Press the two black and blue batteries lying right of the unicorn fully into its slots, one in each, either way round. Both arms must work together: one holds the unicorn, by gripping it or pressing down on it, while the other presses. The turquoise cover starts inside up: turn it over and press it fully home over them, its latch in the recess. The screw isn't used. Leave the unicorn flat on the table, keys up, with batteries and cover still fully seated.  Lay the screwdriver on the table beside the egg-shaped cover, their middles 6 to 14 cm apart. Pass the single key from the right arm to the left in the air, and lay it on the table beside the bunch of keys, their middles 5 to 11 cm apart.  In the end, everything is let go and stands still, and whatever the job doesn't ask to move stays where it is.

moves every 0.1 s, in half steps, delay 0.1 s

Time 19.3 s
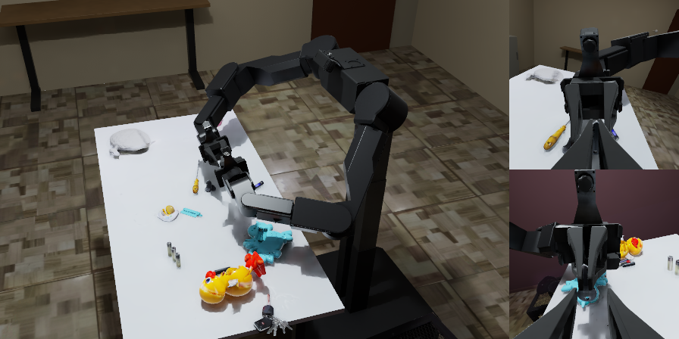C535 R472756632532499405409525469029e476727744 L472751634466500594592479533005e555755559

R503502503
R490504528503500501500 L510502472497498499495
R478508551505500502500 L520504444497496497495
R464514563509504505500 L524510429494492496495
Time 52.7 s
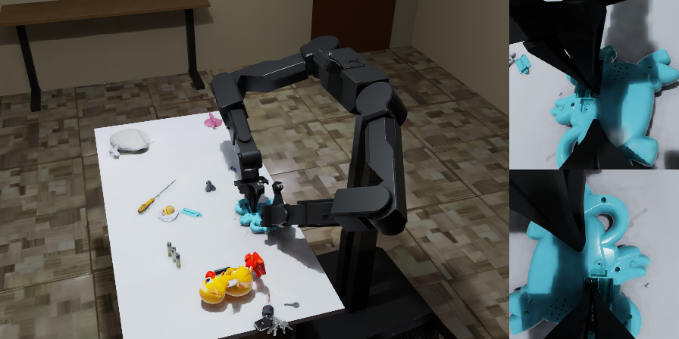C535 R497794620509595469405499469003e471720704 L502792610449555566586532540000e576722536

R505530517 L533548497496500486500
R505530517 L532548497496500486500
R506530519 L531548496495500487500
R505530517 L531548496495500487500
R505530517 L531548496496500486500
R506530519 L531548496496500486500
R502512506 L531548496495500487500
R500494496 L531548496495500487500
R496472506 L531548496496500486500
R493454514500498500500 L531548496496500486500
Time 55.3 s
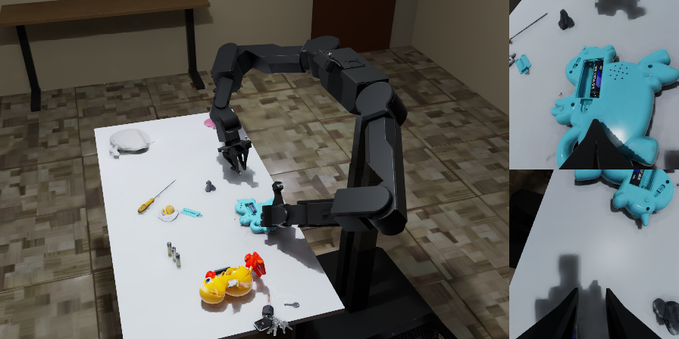C535 R485786666527589463418501443026e475711751 L502792610449555566586532539000e576722536

R477502558495490498500 L531548496496500486500
R471502569497494497500 L531548496496500486500
R468508557 L531548496496500486500
R478510540498500501500 L531548496496500486500
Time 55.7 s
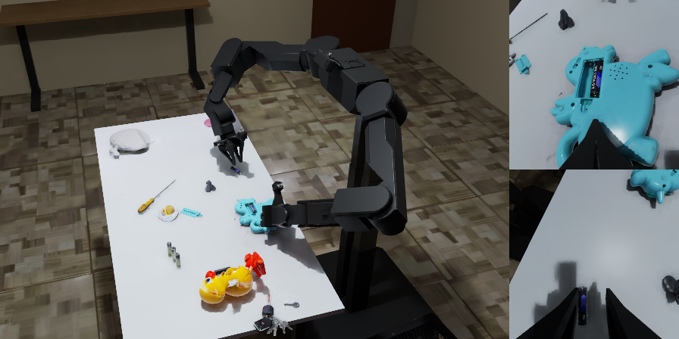C535 R482785677532587462422501437026e478709759 L502792610449555566586532539000e576722536

R488514533497494499500e514518522 L531548496496500486500
R490520537 L531548496496500486500
R489522531500500500500 L531548496496500486500
R491516525 L531548496496500486500
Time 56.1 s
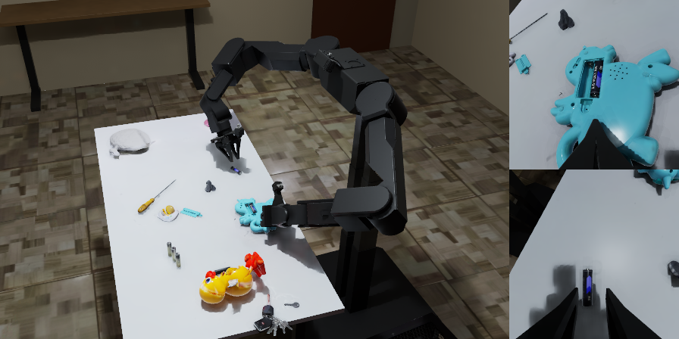C535 R480786682533586461425499434026e481711763 L502792610449555566586532539000e576722536

R494516511 L531548496496500486500
R496524506 L531548496496500486500
R500528504 L531548496496500486500
R501524502 L531548496496500486500
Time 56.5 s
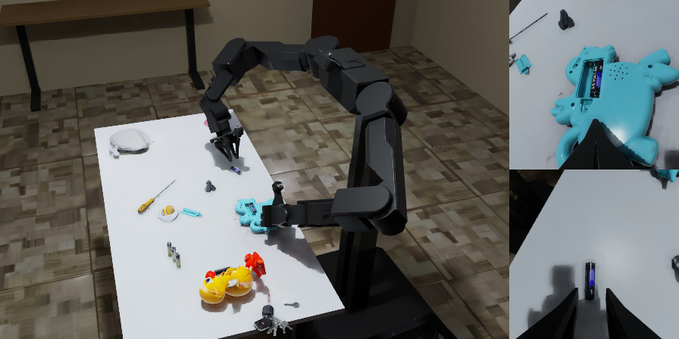C535 R479787684533586461425499434026e482711765 L502792610449555566586532539000e576722536

R500522500 L531548496496500486500
R500520500 L531548496496500486500
R501518502 L531548496495500487500
R500514500 L531548496496500486500
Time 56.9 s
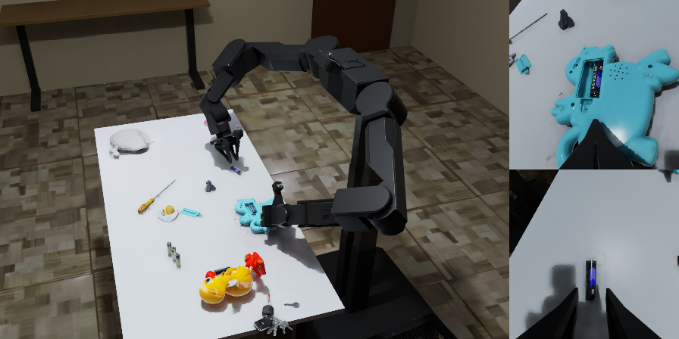C535 R479789685533586461425499434026e482712765 L502792610449555566586532539000e576722536

R500512500 L531548496496500486500
R500512500 L531548496496500486500
R501510497 L531548496496500486500
R500504496 L531548496496500486500
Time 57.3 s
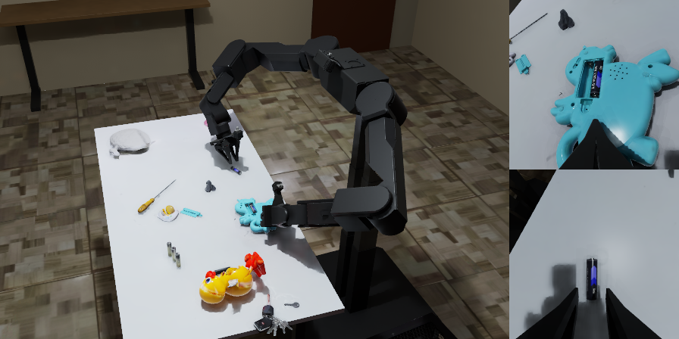C535 R479791685533586461424500434026e482713765 L502792610449555566586532539000e576722536

R502502495 L531548496496500486500
L531548496496500486500
L531548496496500486500
L531548496496500486500
L531548496496500486500
R500512504 L531548496496500486500
R501524506499500498500 L531548496496500486500
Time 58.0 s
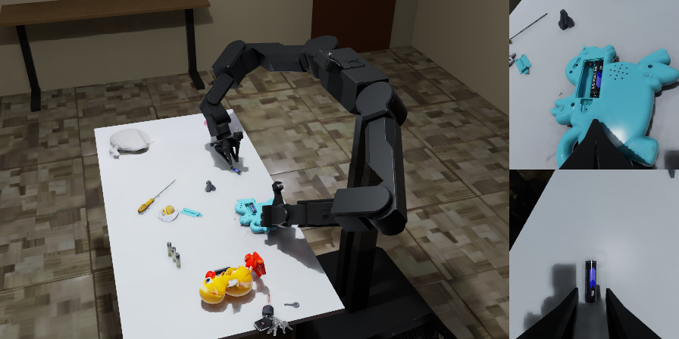C535 R479791685533586462425499434026e482714764 L502792610449555566586532539000e576722536

R501528508 L531548496496500486500
R498518505 L531548496496500486500
R496512502 L531548496496500486500
R496512500 L531548496496500486500
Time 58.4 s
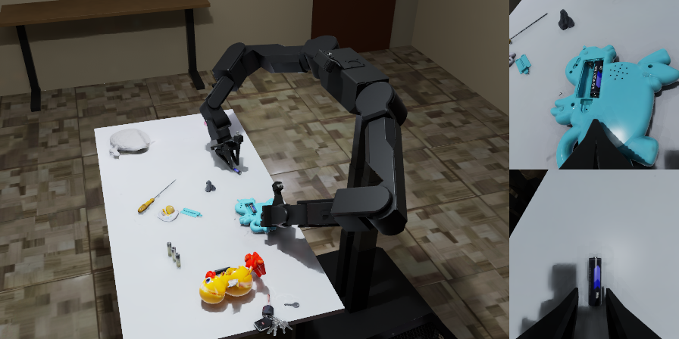C535 R479796686534586461425500434026e482716764 L502792610449555566586532539000e576722536

R500514500 L531548496496500486500
R498514501 L531548496495500487500
R498514501 L531548496496500486500
R498514501 L531548496496500486500
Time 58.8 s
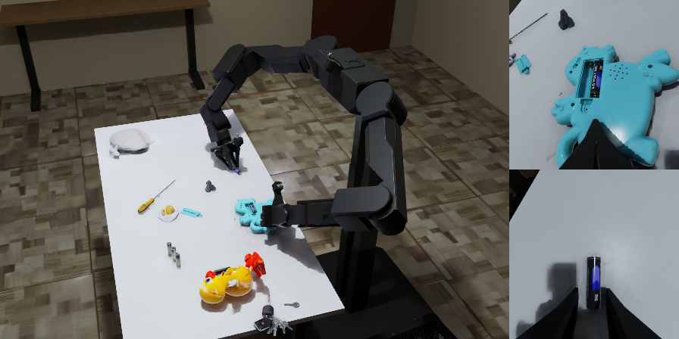C535 R479798686534586461425500434026e482717763 L502792610449555566586532539000e576722536

R498508501500500500494 L531548496496500486500
R498502501498500501494 L531548496495500487500
L531548496496500486500
L531548496496500486500
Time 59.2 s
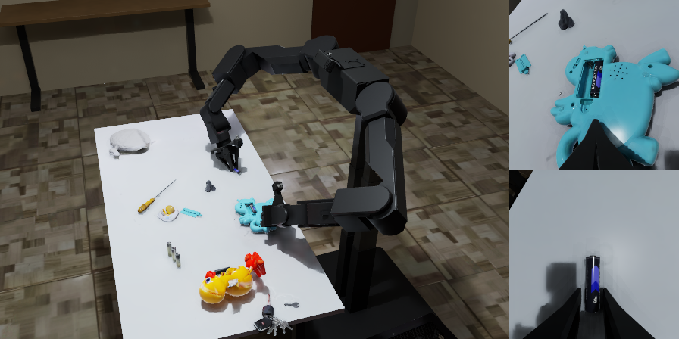C535 R479799686534586461425499434021e482718763 L502792610449555566586532539000e576722536

L531548496496500486500
L531548496496500486500
R502500504502500499486 L531548496495500487500
R500500504502500499486 L531548496496500486500
R501500502499500498494 L531548496496500486500
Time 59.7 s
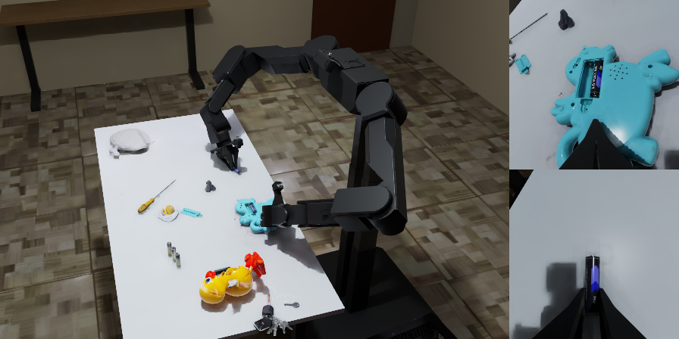C535 R479799686534586461425499434013e482718763 L502792610449555566586532539000e576722536

R498500501500500500494 L531548496496500486500
R497502503501500502494 L531548496496500486500
L531548496496500486500
L531548496496500486500
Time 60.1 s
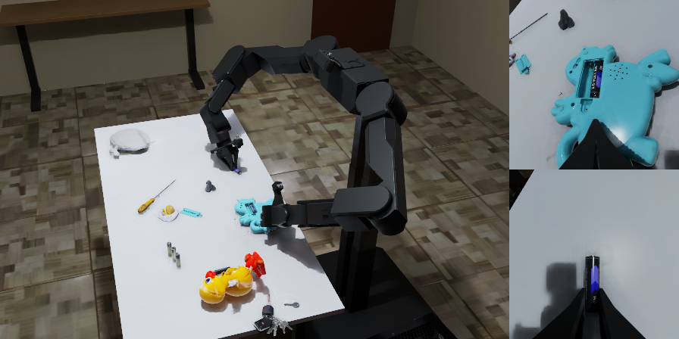C535 R479799686534585461425499434013e482718763 L502792610449555566586532539000e576722536

L531548496495500487500
L531548496496500486500
L531548496496500486500
L531548496496500486500
L531548496496500486500
L531548496495500487500
R502474495502502499490 L531548496496500486500
R503450488503504501490 L533548495496500486500
R506442463501508502490 L531548496496500486500
R506442443502512506490 L531548496496500486500
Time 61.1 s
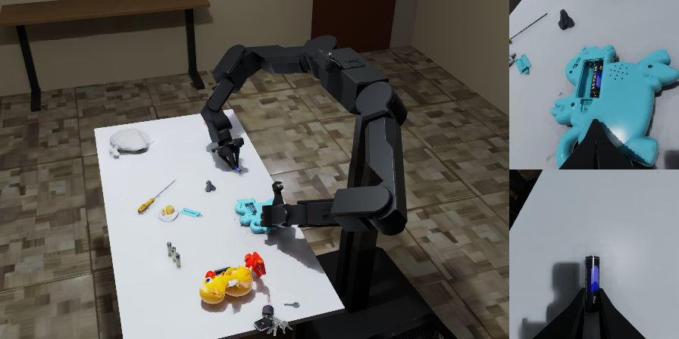C535 R480796684533586462423502436013e481717763 L502792610449555566586532539000e576722536

R514452435504510505490 L531548496496500486500
R526464424503506503490 L531548496496500486500
R527472415503506503490 L531548496496500486500
R527478415503506503490 L531548496496500486500
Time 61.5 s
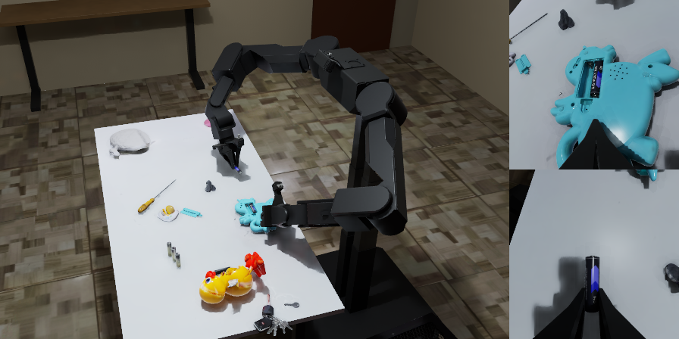C535 R481789673526589463416502446013e478714758 L502792610449555566586532539000e576722536

R519482446e485508465 L531548496496500486500
R519480446501502502490e487510464 L531548496496500486500
R515478433503512503490 L531548496496500486500
R528478417503508501490 L531548496496500486500
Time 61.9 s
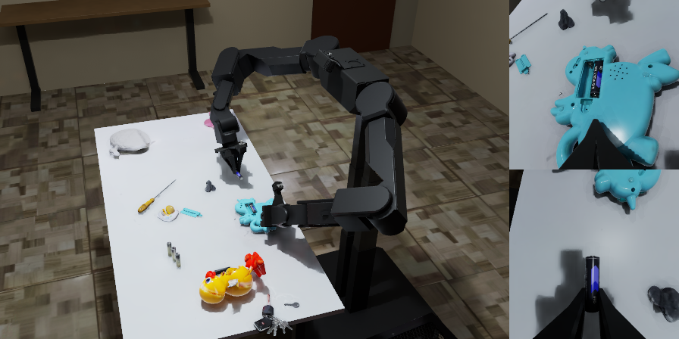C535 R482788662519592465412501453013e475715750 L502792610449555566586532539000e576722536

R533480438 L531548496495500487500
R523482447500502500490 L531548496496500486500
R514482440505512502490 L531548496496500486500
R524478418503510501490 L531548496496500486500
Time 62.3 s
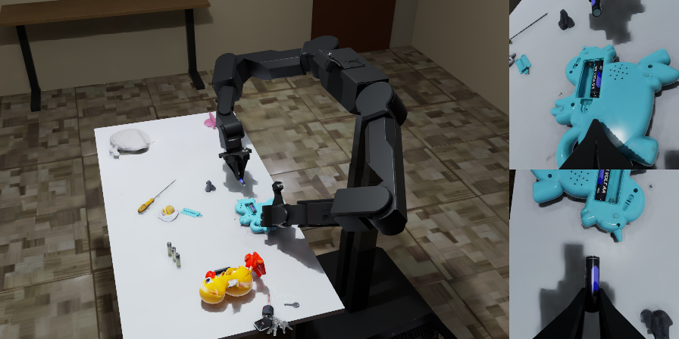C535 R485786652516593467409501459013e472717741 L502792610449555566586532539000e576722536

R528480434 L531548496496500486500
R520482444500504500490 L531548496495500487500
R509484444505510502490 L531548496496500486500
R520480429503506501490e497516432 L531548496496500486500
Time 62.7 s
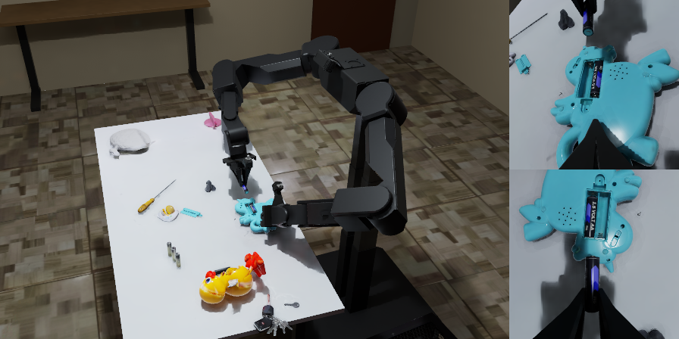C535 R488785641513594469406501465013e471719730 L502792610449555566586532539000e576722536

R518478436501504502490e499516442 L531548496496500486500
R506488454500508500490 L531548496496500486500
R510508467502506499490 L531548496496500486500
R513510469502504499490 L531548496496500486500
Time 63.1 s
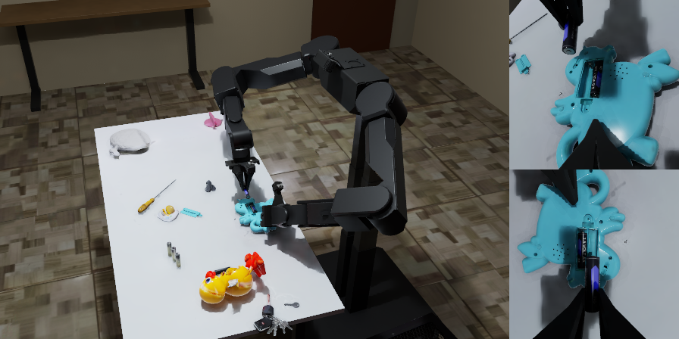C535 R489782630509595470405499470013e470721720 L502792610449555566586532539000e576722536

R514506472502502499490 L531548496495500487500
R508504479 L531548496495500487500
R506510489 L531548496496500486500
R504514494 L531548496496500486500
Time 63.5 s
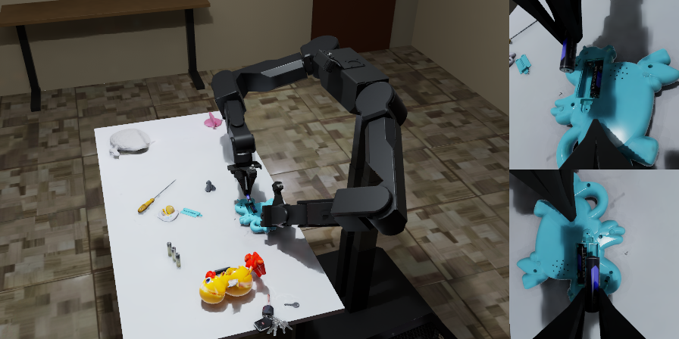C535 R491783626509595470404500472013e471723716 L502792610449555566586532539000e576722536

R504518498 L531548496496500486500
R504516498 L531548496496500486500
R506512498 L533548495495500487500
R505508496 L531548496495500487500
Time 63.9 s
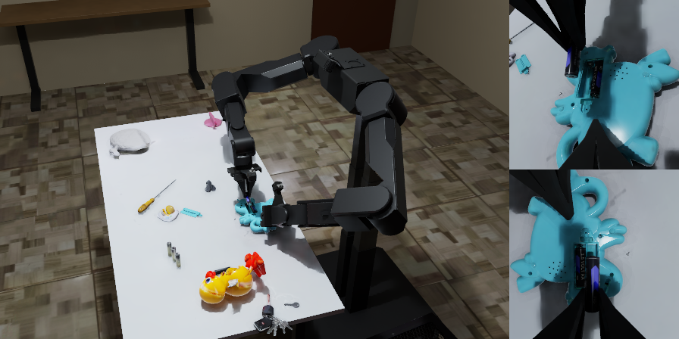C535 R491786626508595470404500472013e471724716 L502792610449555566586532539000e576722536

R503504497 L531548496496500486500
R505502496 L533548495496500486500
R505500496 L531548496496500486500
R505500496 L531548496496500486500
R505500496 L531548496496500486500
R505500496 L531548496496500486500
